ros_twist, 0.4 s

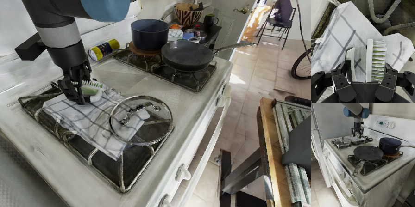R 692 349 60, 0 0 -100, 57 -82 0, 63. Camera 339 515 362, 37 -59 -71, -83 -56 3

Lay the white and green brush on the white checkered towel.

twist: {linear: {x: -0.001, y: -0.001, z: -0.003}, angular: {x: 0.00, y: 0.00, z: 0.02}}
gripper: {position: 0.085}
